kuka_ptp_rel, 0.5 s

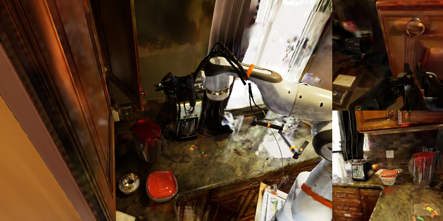R joints -7 -5 2 -100 79 145 4, 726 25 582, 85 50 -19, 16 11 98, 11. Camera 303 596 922, 45 -70 -56, -84 -54 0

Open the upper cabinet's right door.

PTP_REL {A1 1.42, A2 0.84, A3 0.70, A4 1.36, A5 -0.78, A6 -3.83, A7 0.62}
GRIP(53.5)
